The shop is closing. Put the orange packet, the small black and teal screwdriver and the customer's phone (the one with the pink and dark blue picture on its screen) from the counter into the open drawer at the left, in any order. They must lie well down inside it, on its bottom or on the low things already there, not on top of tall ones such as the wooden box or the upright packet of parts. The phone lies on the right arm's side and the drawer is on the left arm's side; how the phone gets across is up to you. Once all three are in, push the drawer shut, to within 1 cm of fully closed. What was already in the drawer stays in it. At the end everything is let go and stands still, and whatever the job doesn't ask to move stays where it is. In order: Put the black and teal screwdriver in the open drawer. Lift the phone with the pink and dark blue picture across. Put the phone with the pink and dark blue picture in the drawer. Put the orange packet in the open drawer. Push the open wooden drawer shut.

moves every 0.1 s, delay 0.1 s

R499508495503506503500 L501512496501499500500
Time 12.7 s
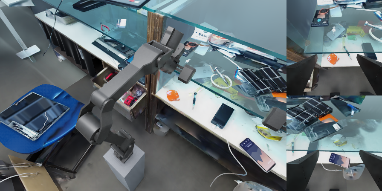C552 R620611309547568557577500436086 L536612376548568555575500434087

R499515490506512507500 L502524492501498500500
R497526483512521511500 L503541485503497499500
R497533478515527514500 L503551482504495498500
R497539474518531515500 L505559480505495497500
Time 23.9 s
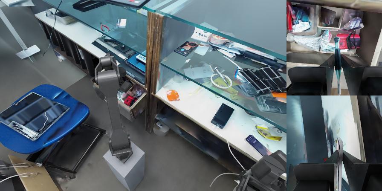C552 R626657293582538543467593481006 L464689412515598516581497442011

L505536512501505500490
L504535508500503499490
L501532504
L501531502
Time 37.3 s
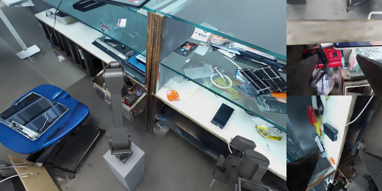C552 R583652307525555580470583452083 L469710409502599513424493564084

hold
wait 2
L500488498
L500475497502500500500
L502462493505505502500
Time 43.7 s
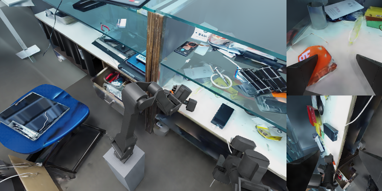C552 R583652307525555580470583452083 L554676387540559571588496453084

L487502484
L488502487
L494502492
L498501497
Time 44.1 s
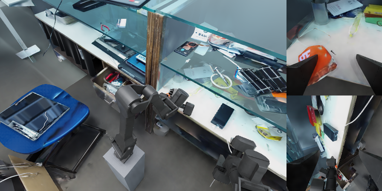C552 R583652307525555580470583452083 L549677381540559571588496453084

L496490496499499498500
L492479493498498496500
L478478485492492486500
L468479479487486476500
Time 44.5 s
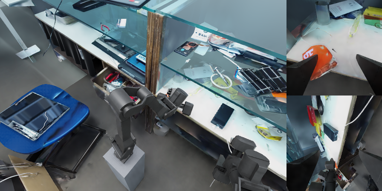C552 R583652307525555580470583452083 L546672378540559570589491456084

L465487478484483471500
L469487483484482470500
L480497493484482469494
L490504501484481469494
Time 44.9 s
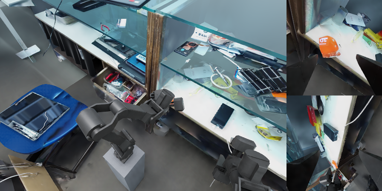C552 R583652307525555580470583452083 L534667371545557568585450485083

L496509506484482468489
L498508507485483468495
L497509507485484470490
L497508506486486472500
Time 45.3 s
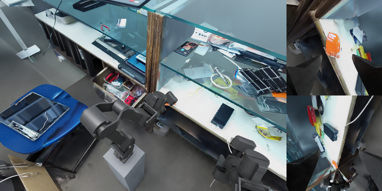C552 R583652307525555580470583452083 L532670373551551569556419519066

L497506505490489479494
L499504504493492485500
L500501502497497493500
L501499501
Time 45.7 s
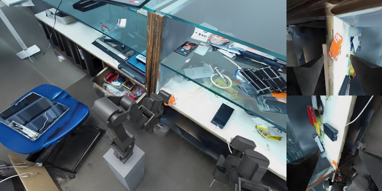C552 R583652307525555580470583452083 L531673375553547571529412537058

hold
hold
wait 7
L503502508502500498500
L506504516505500497500
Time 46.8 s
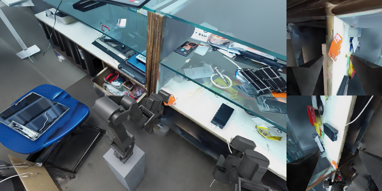C552 R583652307525555580470583452083 L531673375553546571528411537059

L507505519506500496500
L507505517506500496500
L504503509503500498460
L501501503501500499460
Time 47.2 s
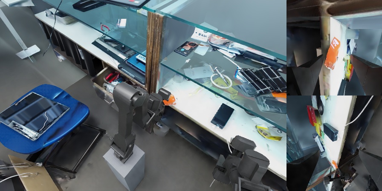C552 R583652307525555580470583452083 L534674382555538574523407530052

L500501500500500500460
L499501500499500500478
hold
hold
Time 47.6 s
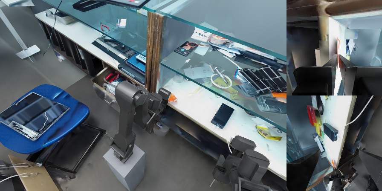C552 R583652307525555580470583452083 L534674383556537574522407530002

hold
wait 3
L498492496
L495482493
L489477486496500503499
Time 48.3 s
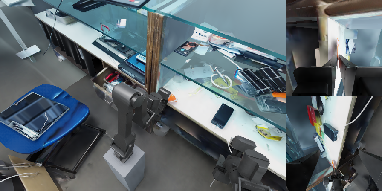C552 R583652307525555580470583452083 L533672382555538574523407530002

L485476480493500506499
L485482480492500507499
L487486483494500505499
L493490492497500502499
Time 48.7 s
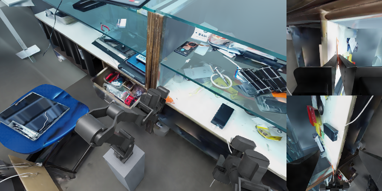C552 R583652307525555580470583452083 L528665374553549570530413539002

L498495498
L501497501
L500497502
L500498501
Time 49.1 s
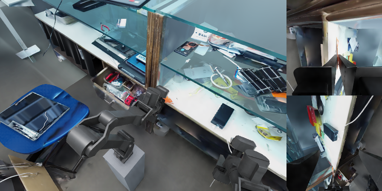C552 R583652307525555580470583452083 L527664373552551569531414540002

L501498501
hold
L500498501
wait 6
L489499501495495501507
L478498503489490502500
